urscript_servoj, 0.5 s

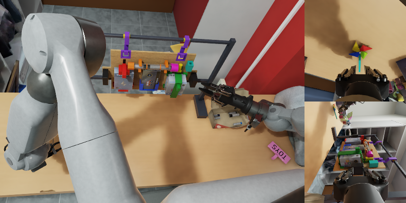R joints 33 19 -111 99 -25 18 47, 499 -148 198, 55 84 -1, 3 -1 100, 31. L joints 124 77 4 -113 -15 28 -26, 415 520 48, 50 27 -82, -48 88 0, 29. Camera 15 232 873, 53 -20 -83, -16 -98 14
servoj([0.5752, 0.3330, -1.9404, 1.7314, -0.4369, 0.3076, 0.8185]) # right
rq_move(167) # right
servoj([2.1609, 1.3390, 0.0716, -1.9695, -0.2636, 0.4968, -0.4577]) # left
rq_move(173) # left

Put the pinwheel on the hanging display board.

rq_move(169) # right
servoj([2.2112, 1.2857, 0.0241, -1.8866, -0.2374, 0.4975, -0.4175]) # left
rq_move(176) # left
